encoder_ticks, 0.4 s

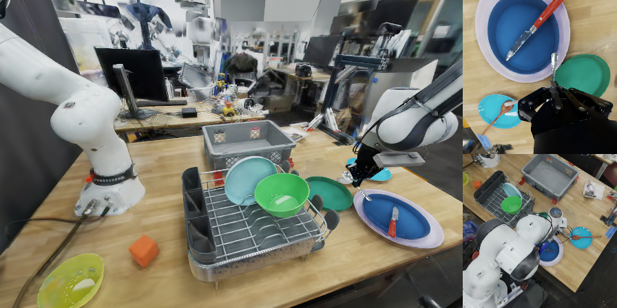R joints -12 34 7 -125 -8 159 11, 543 -35 68, -1 0 -100, 17 99 0, 4. Camera 170 565 528, 81 -24 -54, -27 -96 2
1916,2436,2128,624,1956,3859,2174,4

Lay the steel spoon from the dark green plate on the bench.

1819,2386,2130,547,1951,3890,2054,0
